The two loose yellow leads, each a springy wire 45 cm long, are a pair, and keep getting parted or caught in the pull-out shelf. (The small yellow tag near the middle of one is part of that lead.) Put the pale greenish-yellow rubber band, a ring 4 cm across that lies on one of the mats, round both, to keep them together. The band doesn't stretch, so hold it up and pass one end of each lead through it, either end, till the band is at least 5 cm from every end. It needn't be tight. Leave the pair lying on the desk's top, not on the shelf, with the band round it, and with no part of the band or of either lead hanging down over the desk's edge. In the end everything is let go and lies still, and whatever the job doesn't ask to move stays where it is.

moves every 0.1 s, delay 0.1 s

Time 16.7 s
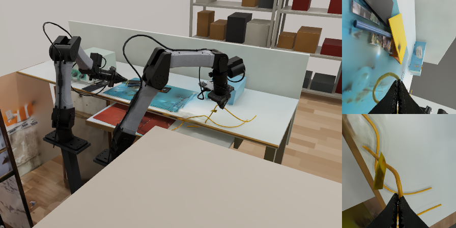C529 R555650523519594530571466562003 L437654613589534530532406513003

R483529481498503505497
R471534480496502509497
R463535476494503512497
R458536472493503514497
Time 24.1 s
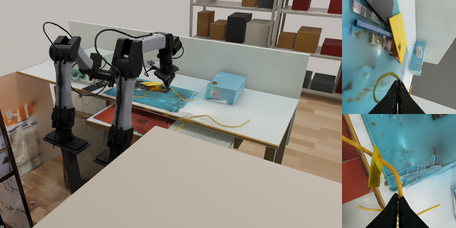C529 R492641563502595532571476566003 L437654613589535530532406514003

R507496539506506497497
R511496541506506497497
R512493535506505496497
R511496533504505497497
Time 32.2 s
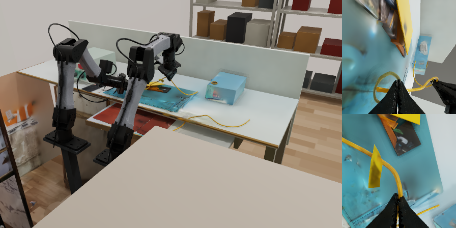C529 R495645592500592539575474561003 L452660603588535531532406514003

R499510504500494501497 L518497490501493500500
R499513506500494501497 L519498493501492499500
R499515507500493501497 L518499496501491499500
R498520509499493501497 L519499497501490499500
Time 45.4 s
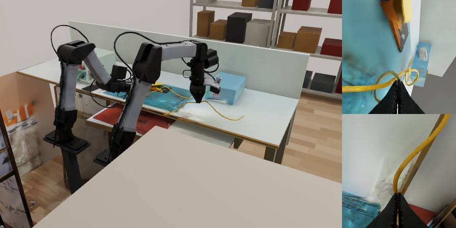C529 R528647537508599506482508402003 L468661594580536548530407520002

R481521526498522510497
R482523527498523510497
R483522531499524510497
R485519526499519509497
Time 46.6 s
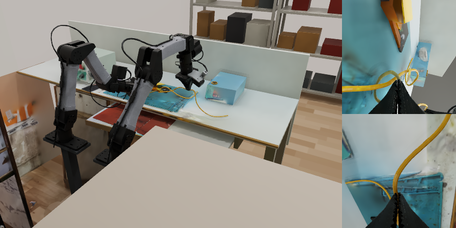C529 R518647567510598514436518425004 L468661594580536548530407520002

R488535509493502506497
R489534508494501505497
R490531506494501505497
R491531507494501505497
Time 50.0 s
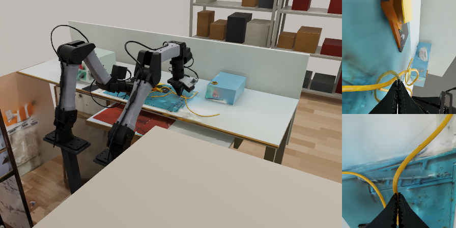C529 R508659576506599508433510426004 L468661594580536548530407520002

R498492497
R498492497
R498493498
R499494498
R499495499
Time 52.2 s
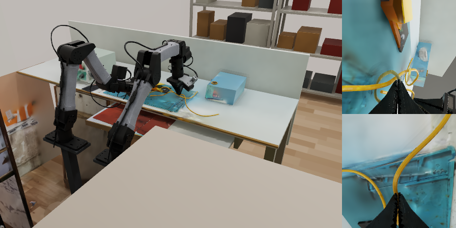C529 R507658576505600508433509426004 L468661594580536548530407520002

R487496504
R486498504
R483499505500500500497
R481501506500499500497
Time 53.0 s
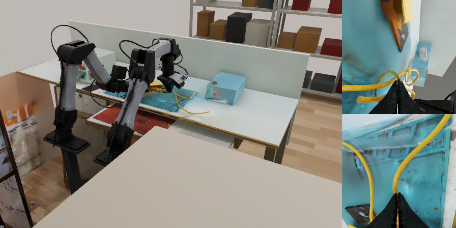C529 R494657580504600507437508423004 L468661594580536548530407520002

R485506506501495499497
R489506506502496499497
R492506505502496499497
R493506505502496499497
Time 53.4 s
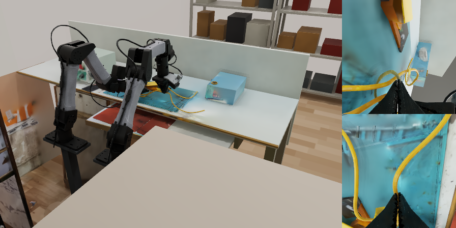C529 R488658581504600506441507420004 L468661594580536548530407520002

R494506505503496499497
R496505504503497499497
R496505504502497499497
R496505506503496499497
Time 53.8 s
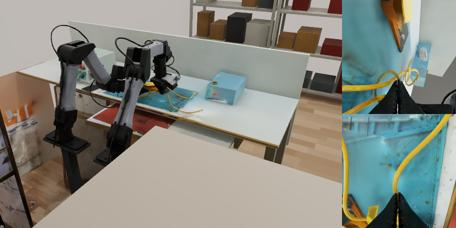C529 R486660581504600507442507419004 L468661594580536548530407520002

R495506505502496499497
R496506504502497499497
R499504504502497499497
R501502504502498499497
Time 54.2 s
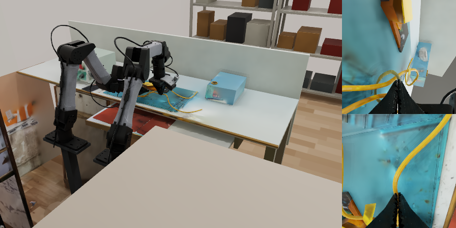C529 R484661582504600507444508418004 L468661594580536548530407520002

R502502503
R501502503
R501502503
R501502502
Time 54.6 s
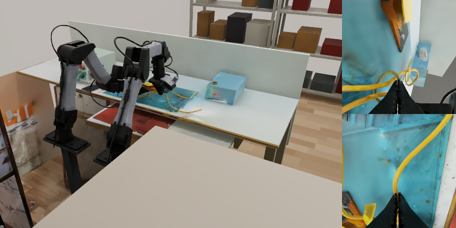C529 R484661582504600508444508418004 L468661594580536548530407520002

R501501502
hold
hold
hold
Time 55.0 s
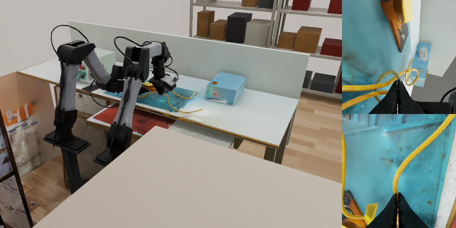C529 R484661583504600509445510417004 L468661594580536548530407520002

hold
hold
R501503501500498500497
R502506502500496500497
R502508504500496501497
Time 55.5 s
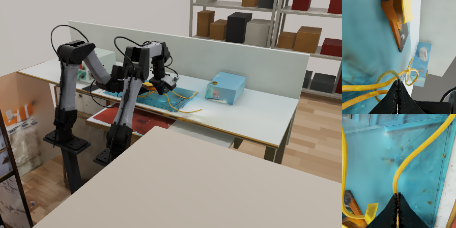C529 R484661583504599509446510416004 L468661594580536548530407520002

R503509504499496501497
R502508503499497501517 L500500500500500500514
R502508503499498501517 L500500500500500500509
R502508503499499501513
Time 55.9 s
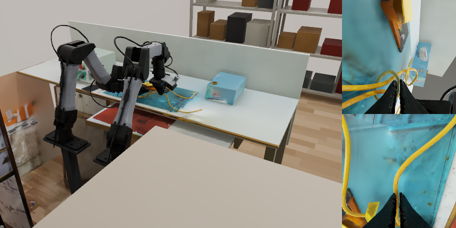C529 R484661583505599510450511414013 L468661594580536548530407520010

R502508503
R502508503
R502508503
R502508503
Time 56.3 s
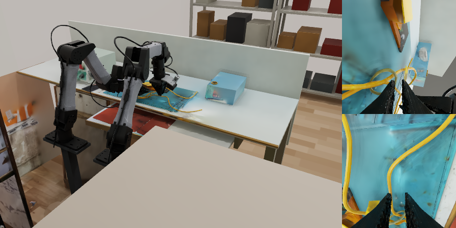C529 R484661583505599510450511414019 L468661594580536548530407520012

R502495499 L492497496
R502482495 L485493491
R501471484497501502500 L477489485
R498466472495500503500 L473482482
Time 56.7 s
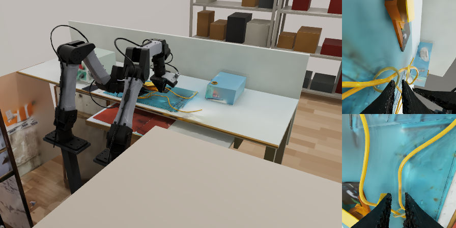C529 R485656586506599514451515414019 L467661593580537548530407521012

R498479470493500503500 L480482486
R497475462495501503508 L480480483501502499505
R496469457498500502508 L478482478499503501505
R495465451 L473480475499503501500
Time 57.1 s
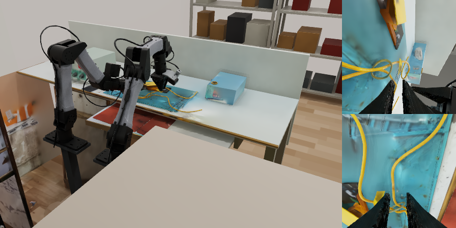C529 R486653580504600508451509414025 L460655590579534550528406520014

R497462451502500501505 L473475475500503501505
R497466452502500501505 L472479473499504502505
R496472453 L472484471497504503500
R496475455 L472486470496504503505
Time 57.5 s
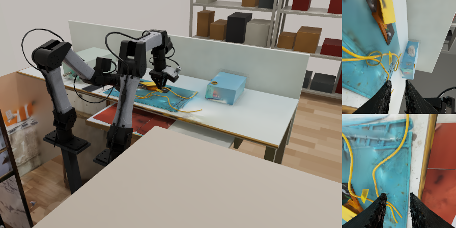C529 R486644566505600508450510414031 L452644585580531552526405517020

R495476454 L472487470495504503505
R494477455 L474491470495504504500
R493481465 L481499475495504504500
R492484468499499503508 L485502476494504504505
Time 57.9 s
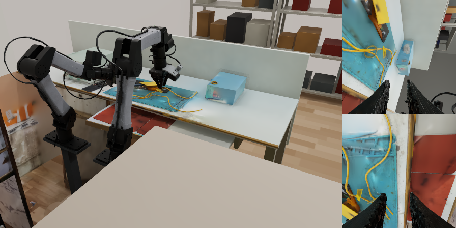C529 R487637555506599510450512414031 L444635580580530552526405516024

R491488469498499503508 L487503479494504503505
R491490468498500504500 L486499481496504502500
R490489469498500503500 L488495483498504501500
R490489473499500503500 L491495484499504501500
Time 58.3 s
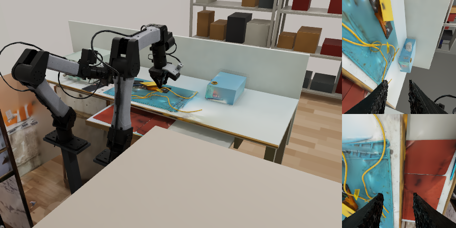C529 R487634549506599510450512414039 L439634576579534551528406519029

R490491476499499503500 L494495485499504501500
R491493477498500504500 L494494487499504501500
R491493478498500504500 L494493488500503501500
R490493478499500504500 L494491489
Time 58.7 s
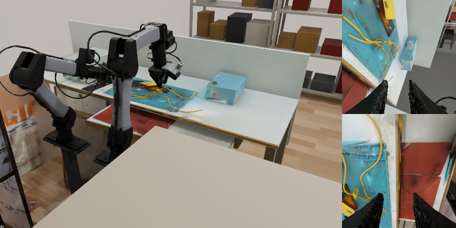C529 R487632545507599510450512414039 L437634574579536550529407521029

R490493479499500503500 L495488489501503500500
R489493481499500503500 L496489492501503499500
R490495484499500503500 L498490493501503499500
R490497486499500504500 L500492493502503500500
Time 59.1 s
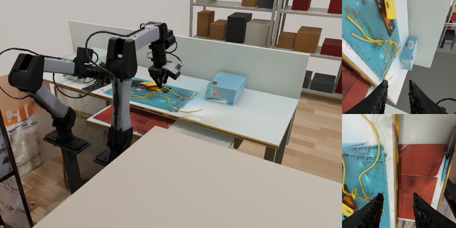C529 R487631543507599511451512414039 L435633573579536549529407522029

R491497487499500504500 L500492493502503500500
R491497487499500503500 L500491494502503499500
R490497487499500503500 L500491494502503499500
R492497489 L501492495502503499500
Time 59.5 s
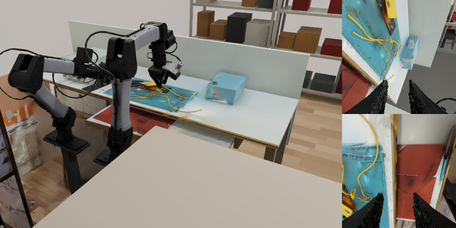C529 R487631542506599510451512414039 L435632572580536549529407522029

R494497493 L500495497
R497500497
R499502499
hold
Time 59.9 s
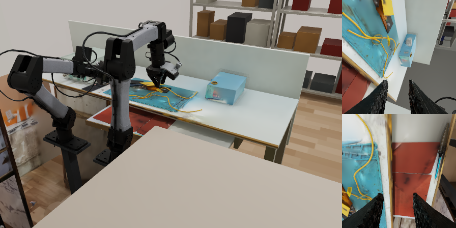C529 R485630539504599510450510414039 L435631571581535547529406520029

hold
hold
hold
hold
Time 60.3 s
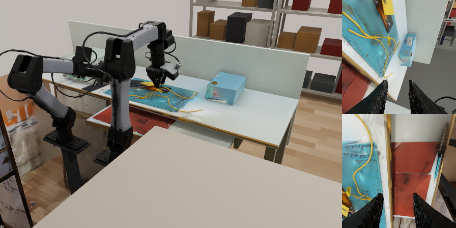C529 R485630539504599509450510414039 L435631571581535547529406520029

hold
hold
hold
hold
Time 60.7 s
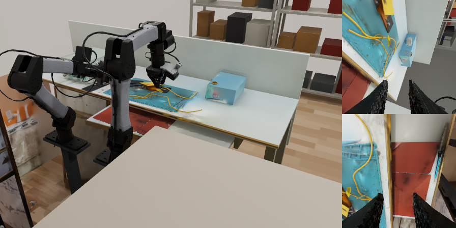C529 R485630539504599509450510414039 L435631571581535547529406520029

hold
hold
hold
hold
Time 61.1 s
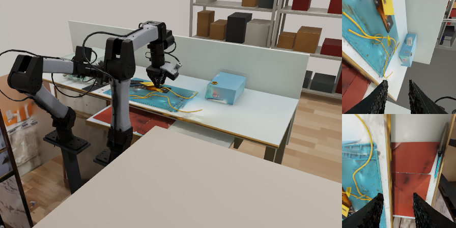C529 R485630539504599509450510414039 L435631571581535547529406520029

done
